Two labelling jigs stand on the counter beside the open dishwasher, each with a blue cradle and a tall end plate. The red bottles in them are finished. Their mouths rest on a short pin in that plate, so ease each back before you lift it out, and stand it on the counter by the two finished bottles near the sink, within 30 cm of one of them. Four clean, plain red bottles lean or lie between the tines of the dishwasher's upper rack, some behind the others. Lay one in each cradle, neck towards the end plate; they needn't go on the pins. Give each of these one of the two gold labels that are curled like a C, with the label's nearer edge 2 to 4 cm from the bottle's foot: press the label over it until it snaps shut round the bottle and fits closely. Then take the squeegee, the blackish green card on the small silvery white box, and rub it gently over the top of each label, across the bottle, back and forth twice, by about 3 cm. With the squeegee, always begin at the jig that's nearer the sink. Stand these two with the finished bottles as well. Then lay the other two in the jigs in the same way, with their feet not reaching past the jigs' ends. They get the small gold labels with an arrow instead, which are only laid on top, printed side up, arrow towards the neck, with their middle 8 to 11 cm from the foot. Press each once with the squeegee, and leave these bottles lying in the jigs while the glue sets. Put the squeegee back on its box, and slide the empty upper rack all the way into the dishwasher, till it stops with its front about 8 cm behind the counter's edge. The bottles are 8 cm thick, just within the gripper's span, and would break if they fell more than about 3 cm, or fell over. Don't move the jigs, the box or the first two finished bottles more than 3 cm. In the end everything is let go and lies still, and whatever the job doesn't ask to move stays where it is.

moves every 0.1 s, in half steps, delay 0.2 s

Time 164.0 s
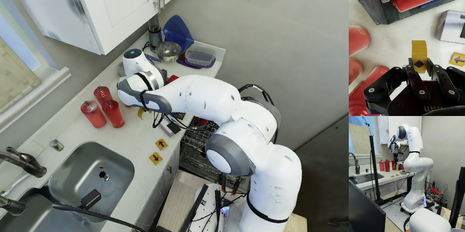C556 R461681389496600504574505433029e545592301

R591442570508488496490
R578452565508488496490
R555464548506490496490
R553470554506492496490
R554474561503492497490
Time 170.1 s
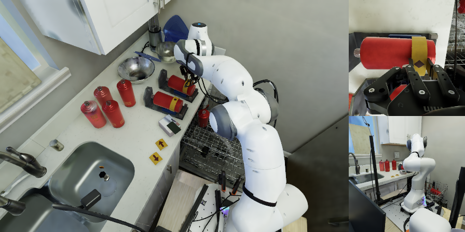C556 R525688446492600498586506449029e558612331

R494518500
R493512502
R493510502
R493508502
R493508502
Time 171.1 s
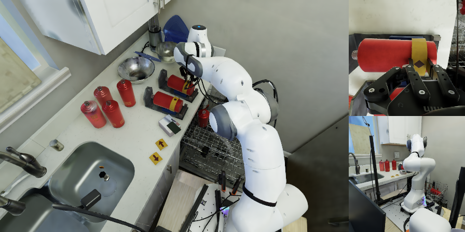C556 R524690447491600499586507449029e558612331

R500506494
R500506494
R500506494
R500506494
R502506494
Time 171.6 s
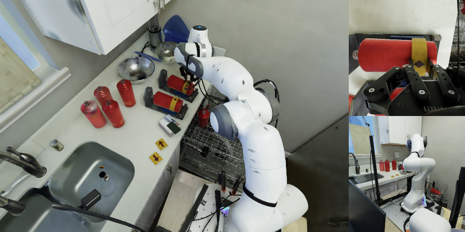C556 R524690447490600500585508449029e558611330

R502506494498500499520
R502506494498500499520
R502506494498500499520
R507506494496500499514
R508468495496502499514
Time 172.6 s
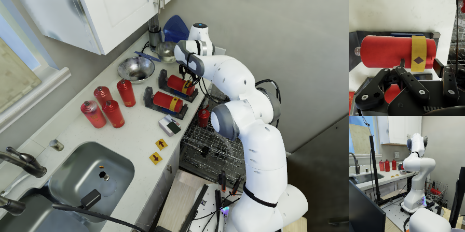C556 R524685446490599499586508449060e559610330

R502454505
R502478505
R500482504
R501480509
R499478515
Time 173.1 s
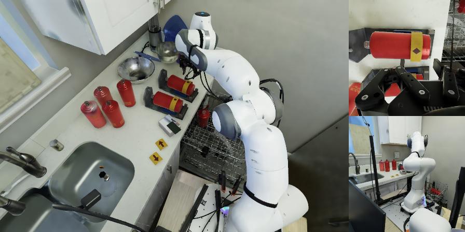C556 R524675445489599498586508449060e560609329

R498476516505502498500
R497478514507500498500
R498482510
R499490504
hold
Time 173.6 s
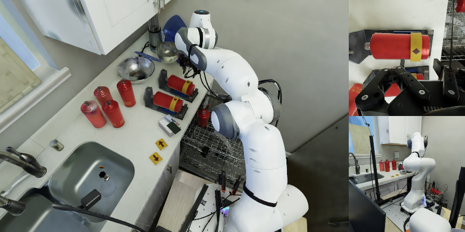C556 R524674446490600498585507448060e559611330

hold
hold
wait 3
R499522497500500500460
R499542497500500500460
R499558497500500500460
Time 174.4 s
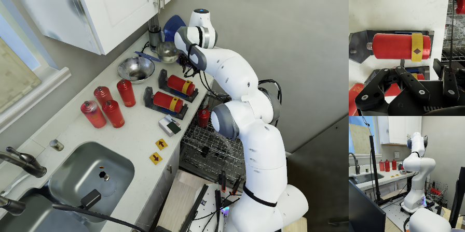C556 R524673446491600499585508448059e559611330

R499562497502500501460
R499548497502500501463
R499538497502500501473
R501530498502498501483
R500526500502498501494
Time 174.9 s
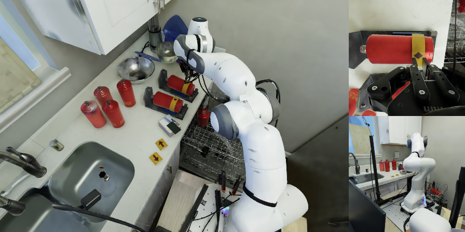C556 R523682446491600498585507448011e558611330

R502524501
R502522501
R501522503
R499522502
R499522502
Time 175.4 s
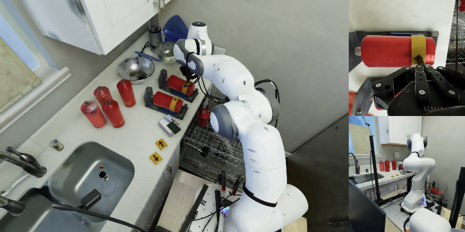C556 R524687445491600498585506447000e558611330

R499518502
R499514504
R499508504
R499508504
R499508504
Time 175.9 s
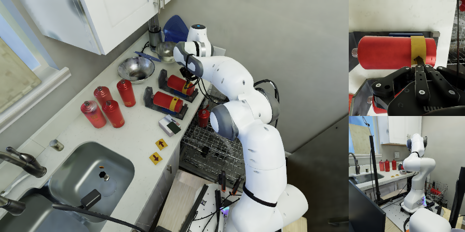C556 R524689445491600498585506447000e558611330

R499508504
R499508504
R499508502
R500508500
R501508498
R501508496
R501508496
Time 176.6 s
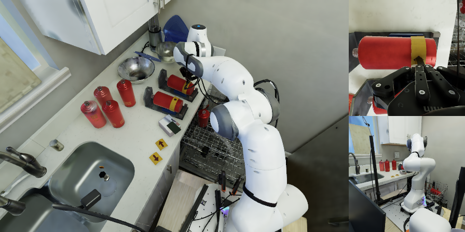C556 R523689446491600499585507448000e558611330

R501508496
R501508496
R501472496499500502540
R501438496499500502540
R502404494499500502540
R502376494497500501540
R503394491496500500538
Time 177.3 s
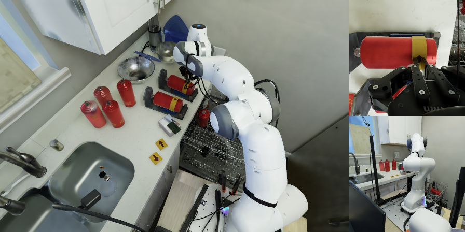C556 R523687447491600501585508449017e558610330

R506426489494502500528
R508460490494502500519
R510482491492504499509
R510486491494504500500
R509486493494504500500
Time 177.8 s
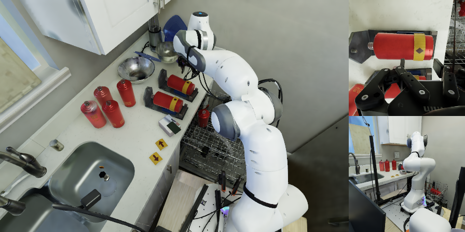C556 R522675447490599502586510450060e559609329

R507486494494504500500
R503488497
R498494499
R495500502
R495504502
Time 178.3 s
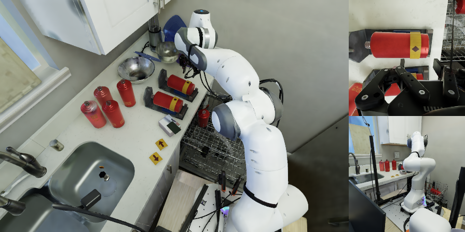C556 R524673445491600499586508449060e559609329

R496504500
R496500499
R496498499
R497496497
R499498497
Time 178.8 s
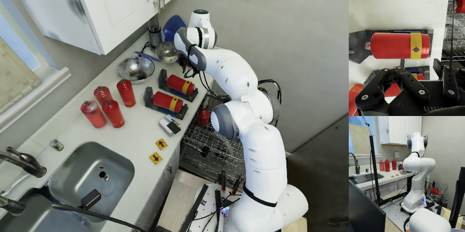C556 R524673446491600499585507448060e559611330

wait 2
R497498497e502490494
R492496493501506503500e502484488
R481492487502512505500e502474482
R471488481503520510500e503460469
R462484471503530514500e505444457
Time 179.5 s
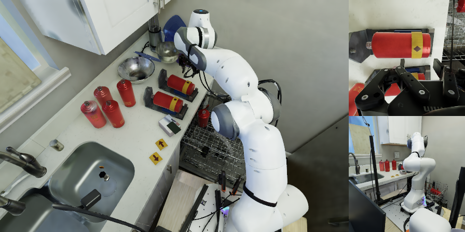C556 R523673446490599499584508447060e559610330

R453482459503538516500e509428441
R446480444502544518500e512416428
R437480428501550520500e515406414
R435480412499556521500e518398400
R435484393496562522500e523396387
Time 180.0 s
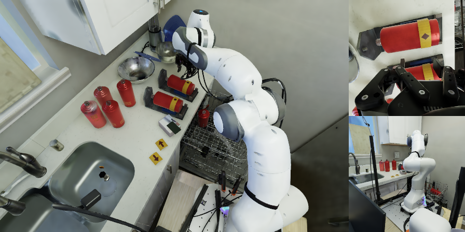C556 R515670443482598501573514433060e559606327

R439488377494566521500e527394376
R446494363494568521500e532396362
R456500349492572521500e537400354
R468506339493574519500e541408344
R482514329491576518500e545416338
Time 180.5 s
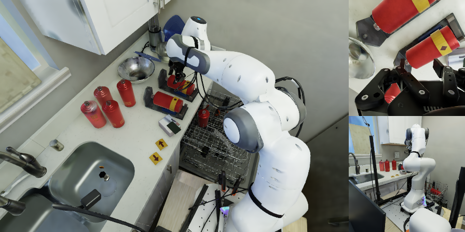C556 R498666427468594506536519408060e562592311

R499522325492576516500e548426335
R516528325492576516500e552438331
R532536328494576515500e555450333
R548540335494574515500e557460335
R566546345498572512500e555472339
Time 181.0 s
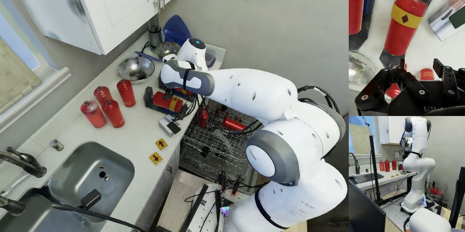C556 R489669401461591514488510401060e567580290

R581546357500568511500e553482345
R590546373503566510500e550492352
R595542388504560508500e549498362
R596538403505554508500e545504374
R592532419508548507500e542508387
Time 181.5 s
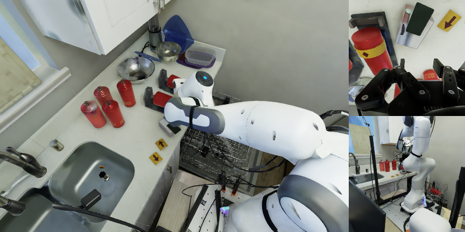C556 R495678376462589525447501415060e574576268

R584524435509540505500e536510402
R570516449509532503500e531512417
R554506464509522503500e524510434
R538498478510512502500e520508452
R528494489510506502500
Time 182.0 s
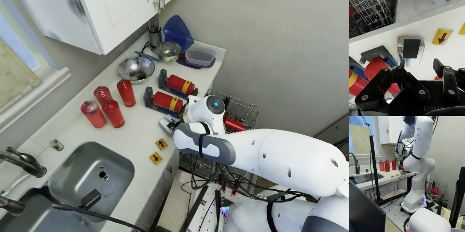C556 R506685364467588533427498432060e578576255

R520492492509504499500
R517494495509502499500
R515494495509502499500
R517494495509500499500
R515494495507500498500
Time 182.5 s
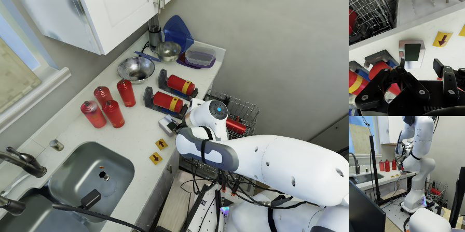C556 R508685362467588535424498435060e579576252

R510494495
R504496495
hold
hold
hold
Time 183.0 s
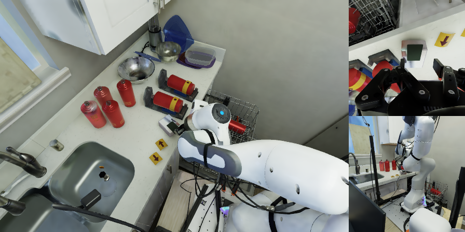C556 R511684362468587538424500435060e580577249

R497502503
R497502503
R497502503
R497502503
R497502503
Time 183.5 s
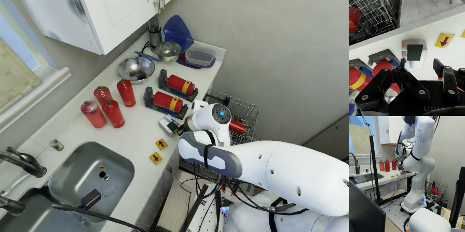C556 R511684362468587538424501435060e580577248

R497502503
R497502503
R490524509499500502506
R486548516499500502506
R480568520499500502505
R480580520
R485566518
R486556520
R487544523
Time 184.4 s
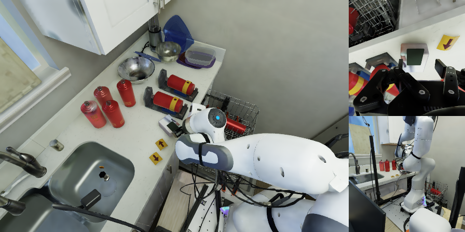C556 R509692363468586539423501436066e577576258

R485538522
R489528519
R490526515
R492522516
R493518514
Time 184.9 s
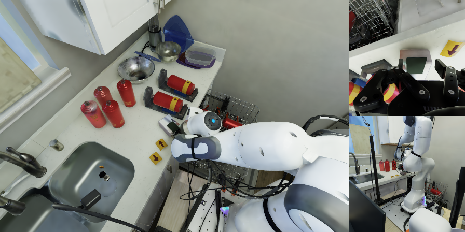C556 R507700365468587538423500436066e574575269

R494518515
R494518515
R494520515
R495516513
R496512511
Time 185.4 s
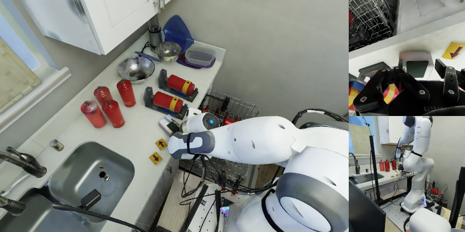C556 R506704366468587538423499436066e571576274

R497506509
R498502510
R499500508
R501498509
R500500506
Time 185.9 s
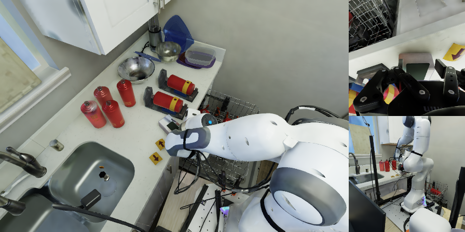C556 R505706367468587538423500436066e569576277

R500500504
hold
hold
hold
hold
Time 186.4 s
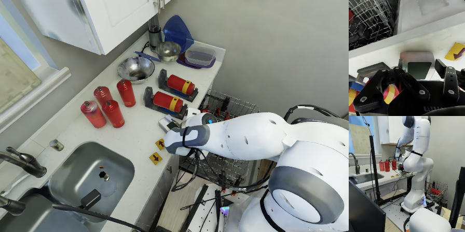C556 R505706368468586538424500435066e569577277

R500500500500500500464
R500498500500500500464
R500498500500500500467
R500498500500500500477
R501500498500500500485
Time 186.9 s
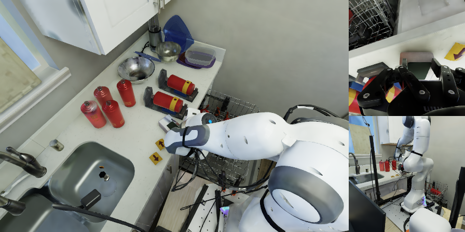C556 R505706368468586538424500435049e569577277

R501500498500500500485
R501454498500500500485
R501410498
R504368495e557490363
R518342485
R527378480
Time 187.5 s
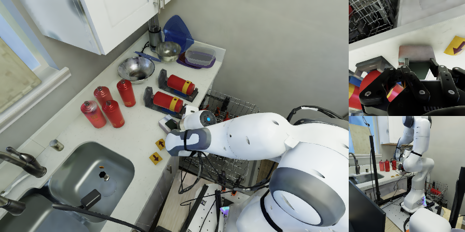C556 R503701370467586539425501434045e570576275

R526424476
R522470476495502496490
R519500477493502495490
R520510482493502495490
R517510483493504495490
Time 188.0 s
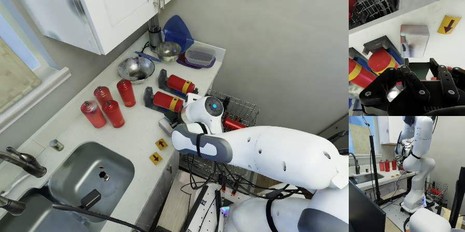C556 R503682370465585540425501434045e577576258

R514504486495504496490
R509498488
R505496491
R503496497
R501498498
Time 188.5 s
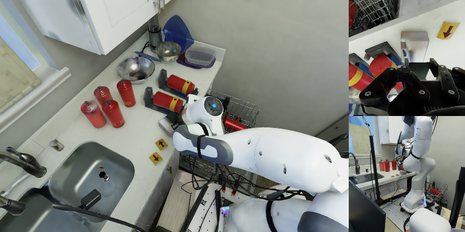C556 R505683368468587538424500435045e577576257

hold
hold
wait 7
R505496532493492491490
R510490559487484482490
R512486573484484479490
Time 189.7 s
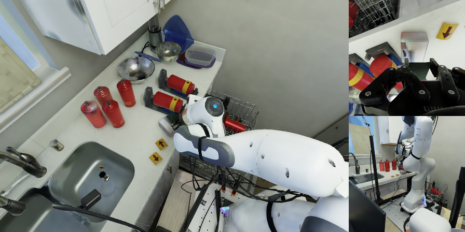C556 R506683367468587538424500435045e577576255

R510484593480480478490
R509486603479478475490
R505492596480478478490
R505492602479474477490
R506494605475472476490
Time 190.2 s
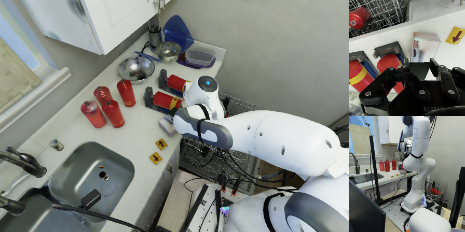C556 R510680377479594527431505428045e574576263

R504494593478474479490
R506494600476472478490
R508496599476472478490
R506496592479474482490
R504498587480476484490
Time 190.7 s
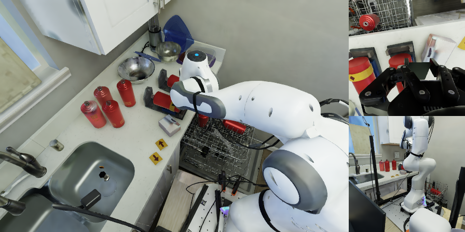C556 R515677391493599513441506419045e570577281

R501502577481476487490
R498504568483478487490
R497506561485480490490
R493508553486482493490
R491508541489486496490
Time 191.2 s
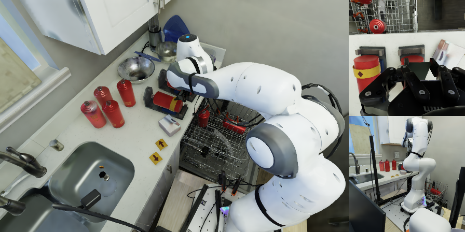C556 R518675402504600502451504413045e568582296

R488516534492488497490
R487522525494490500490
R486528520496490500490
R486530516496490500490
R486528514496490500490
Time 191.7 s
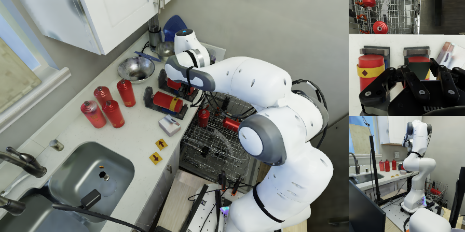C556 R519675407508600498454502411045e566585303

R486522514496490500490
R484516513497490501490
R485514512497490501490
R484512509497492501490
R484512509497492501490
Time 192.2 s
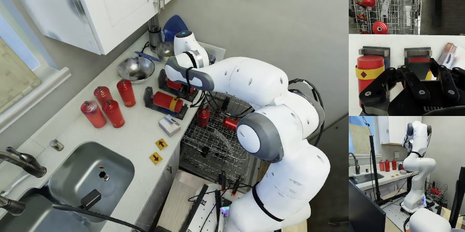C556 R520677408509600497455502411045e566587305

R486510508497494501490
R491508507
R496504505
hold
hold
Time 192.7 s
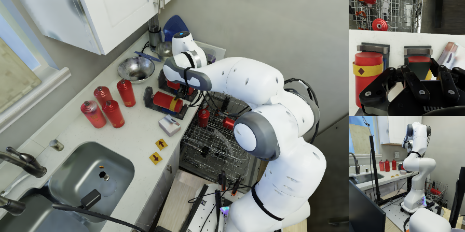C556 R518679409509600497458501409045e565588307

R500498496
R500498496
R500498496
R500498496
R500498496
R500498496
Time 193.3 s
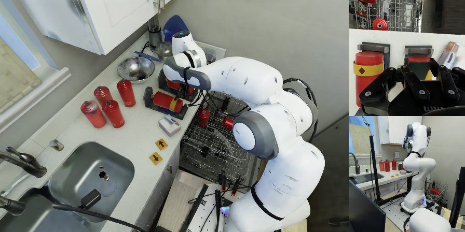C556 R518679410509600497458501409045e565588308

R501498496
R501498496
R501498496
R503508499
R503516499500498500490
R503524499
R503532497
R504534500
R506534502
